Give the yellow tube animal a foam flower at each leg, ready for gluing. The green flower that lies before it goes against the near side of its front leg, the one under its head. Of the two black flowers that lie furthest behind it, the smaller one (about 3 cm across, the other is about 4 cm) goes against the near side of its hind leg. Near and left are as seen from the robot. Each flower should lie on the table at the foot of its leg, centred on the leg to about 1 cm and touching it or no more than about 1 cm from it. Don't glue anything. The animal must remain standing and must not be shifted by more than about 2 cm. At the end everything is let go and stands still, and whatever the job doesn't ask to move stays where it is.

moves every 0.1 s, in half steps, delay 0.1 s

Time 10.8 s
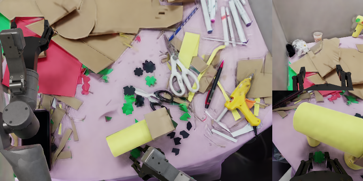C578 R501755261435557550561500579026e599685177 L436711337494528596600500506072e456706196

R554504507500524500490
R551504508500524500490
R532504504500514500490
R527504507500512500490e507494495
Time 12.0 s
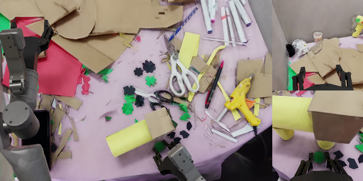C578 R516757265449557564579500562026e599680172 L436711337494528596600500506072e456706196

R505510513e507512516
R500506508
R499506506
R500504502
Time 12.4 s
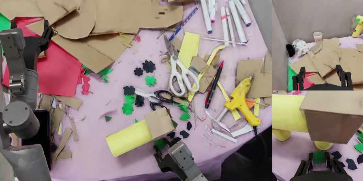C578 R517759267450557565579500561026e600681173 L436711337494528596600500506072e456706196

hold
hold
hold
R502500500500502500514
R502500500500502500507
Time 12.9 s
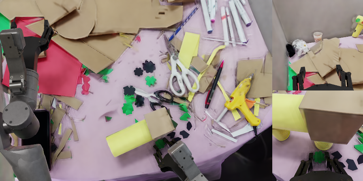C578 R517759267450557565580500560028e600681173 L436711337494528596600500506072e456706196

R503496496500500500505
R505492493
R515480487
R522474480
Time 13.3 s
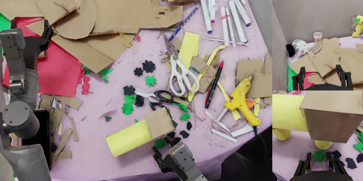C578 R518757265450557565580501561034e601679172 L436711337494528596600500506072e456706196

R536468481
R545466480
R542472486
R537480489
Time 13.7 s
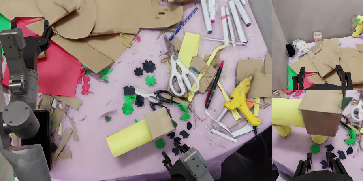C578 R525751262450557565580500560034e606672169 L436711337494528596600500506072e456706196

R521488496
R508496500
hold
hold
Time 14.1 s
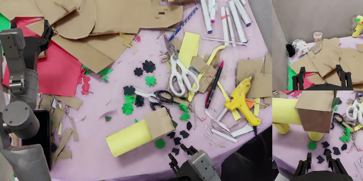C578 R527749261450557565580500560034e609669168 L436711337494528596600500506072e456706197

hold
L506502501500502500500e500500500
L525508505498510502500e500500502
L554518507497522505500e497500504
L578528507495532507500e497500505
L596540501493538507500e496500507
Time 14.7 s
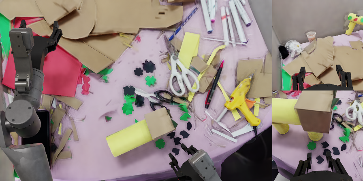C578 R527749261450557565580500560034e609669168 L446714338507530595600503492072e456706197

L607546493490544508500e494498509
L616558480486550509500e494498511
L616564468484552509500e494498511
L611568457484550509500e494498511
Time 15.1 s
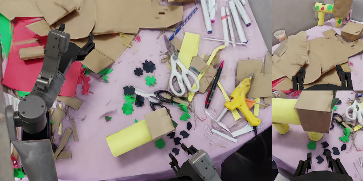C578 R527749261450557565580500560034e609669168 L470726334537540584590506457072e455706199

L601570445482550509500e494498509
L588568436480546508500e494498509
L570560436482540509500e494498509
L555550442484534507500e496498507
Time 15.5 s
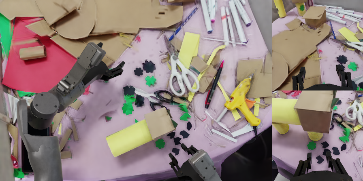C578 R527749261450557565580500560034e609669168 L489739322559552561571503429072e454705201

L536538454487526505500e496498507
L520522471491516502500e497500505
L506508489498506502500e498500502
hold
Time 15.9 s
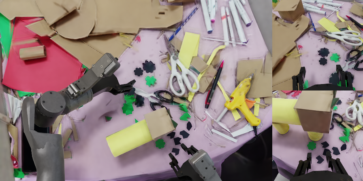C578 R527749261450557565580500560034e609669168 L494744315565557550561500421072e454705202

hold
hold
hold
L509512504500502500466
L521520508500504500466
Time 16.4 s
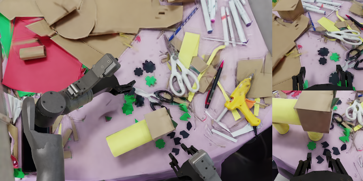C578 R527749261450557565580500560034e609669168 L494745315565557550561500421061e454705202

L530530512500504500477
L530532512500504500494e496496522
L527530509498504500500e492496521
L513520505
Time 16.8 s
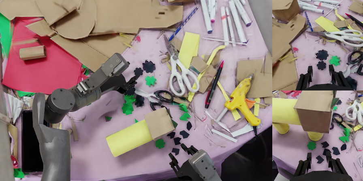C578 R527749261450557565580500560034e609669168 L500751317566558548559500419039e455705205

L511516504
L513516505500502498500
L511516504
L509512506
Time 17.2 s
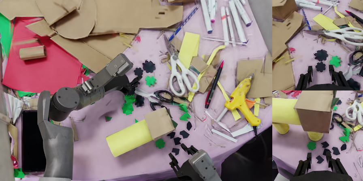C578 R527749261450557565580500560034e609669168 L501755318567558547558500418039e454705207

L509510506e490496510
L509510504e488496510
L504514503
L505510503
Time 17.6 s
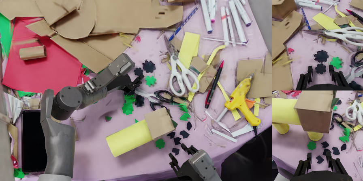C578 R527749261450557565580500560034e609669168 L503757319567558547558500418039e453704208

L504504503
hold
hold
hold
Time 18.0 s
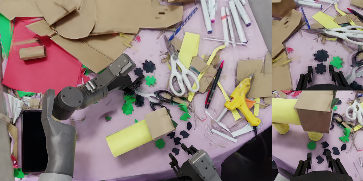C578 R527749261450557565580500560034e609669168 L503758319567558547558500418039e454704209

L504504501
L504510501
L502510500
L502506502
L500504500500502500481
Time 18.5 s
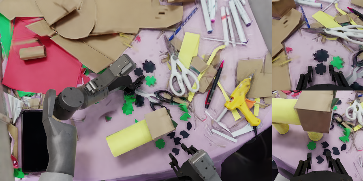C578 R527749261450557565580500560034e609669168 L503759319567557547558500418039e454704209

L500504498500502500481e491498502
L500504498498500500488
L498502500500500502494
L498502500500500502494
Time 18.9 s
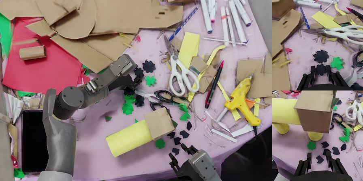C578 R527749261450557565580500560034e609669168 L504759319567557547557500418026e453704210

L498502498500500500494
L498498498498500500504
L498492498
L498484500
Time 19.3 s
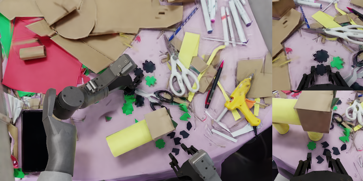C578 R527749261450557565580500560034e609669168 L503759319567558546557499418026e453704209

L500476502
L502482500
L502492500
L500498500
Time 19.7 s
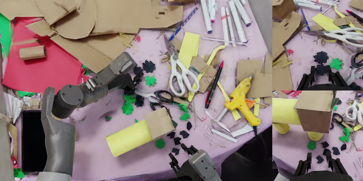C578 R527749261450557565580500560034e609669168 L503756319567558546557500418026e452704209

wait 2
L492486498502496500500
L486476497502492500500
L469476492500484500500
L458478487500478498500
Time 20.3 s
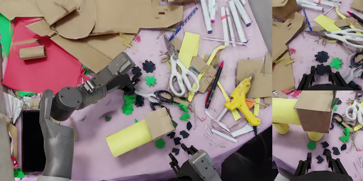C578 R527749261450557565580500560034e609669168 L500753318564558550562500421026e452704204

L444482476500474498500
L439484469500470500500
L456492475500480500500
L461492472500482500500
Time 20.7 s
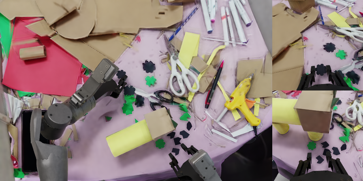C578 R527749261450557565580500560034e609669168 L490750314555557561575500433026e453705193

L445490467502476500500
L452494466500478500500
L453496460500480500500
L450492455500478498500
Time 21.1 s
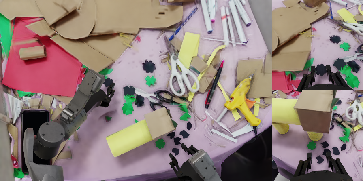C578 R527749261450557565580500560034e609669168 L480748307544557569584500446026e455704181

L450496453500480498500
L455496448500482500500
L458496443500482500500
L462496444500482500500
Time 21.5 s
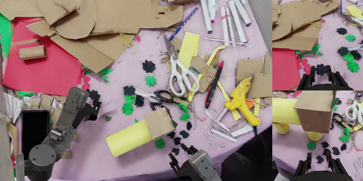C578 R527749261450557565580500560034e609669168 L470748297535557574591500458026e458701169

L469498441500486500500
L474498434500488498500
L476500434500488500500
L485500430500490500500e511456433
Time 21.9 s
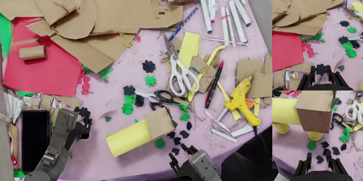C578 R527749261450557565580500560034e609669168 L464747285527557577594500466026e462694156

L496500428500492500500e509450433
L500506429498494500500
L514506431498494500500
L524508431500492500500
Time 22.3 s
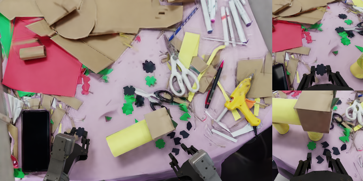C578 R527749261450557565580500560034e609669168 L464748271523557579596500471026e466685144

L529508434
L540512441498494500500e513448458
L549512449498490500500e509450465
L558512453498494498500
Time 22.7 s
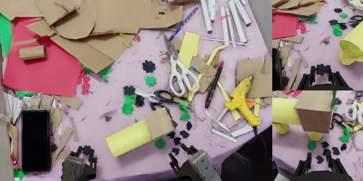C578 R527749261450557565580500560034e609669168 L471750259518557580597501477026e471675136

L560514463498490498500
L558518475498486498500
L555516482500488498500e504488493
L535508491500494498500e475496495
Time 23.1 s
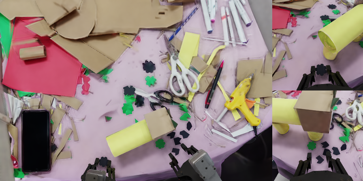C578 R527749261450557565580500560034e609669168 L481753254511557581599501486026e476670133

L532508494500496498500
L527508499500492500500
L528508502500492498500e495508503
L522506502500492498500e481510504
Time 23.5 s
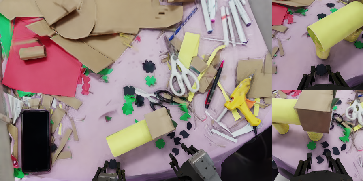C578 R527749261450557565580500560034e609669168 L486755253508557582600500491026e475670133

L520504502
L514502501
L510504502500498500500
L511504506500496500500e487512505
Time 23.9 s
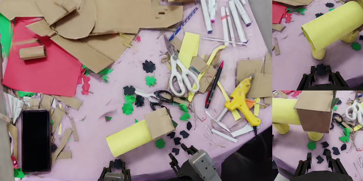C578 R527749261450557565580500560034e609669168 L488756253506558581600500492026e473672134

L515504507500494500500e482516509
L513504505
L510502502
hold
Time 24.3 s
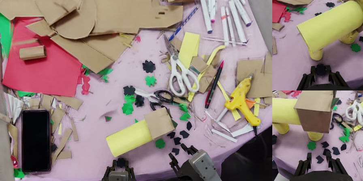C578 R527749261450557565580500560034e609669168 L490756254504558582600500495026e471674135

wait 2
L503504507
L504508511500502500500
L505508513
L503504507e480514508
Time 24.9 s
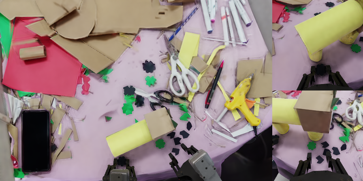C578 R527749261450557565580500560034e609669168 L491758255505558582600500494026e471675136

L503506507e476514507
L504510509
L503508507
L501504504
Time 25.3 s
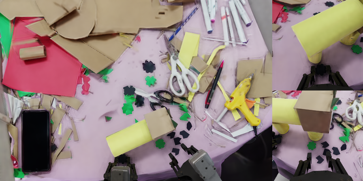C578 R527749261450557565580500560034e609669168 L491759257505558582600500494026e469677137

hold
Le491502502
Le489502502
hold
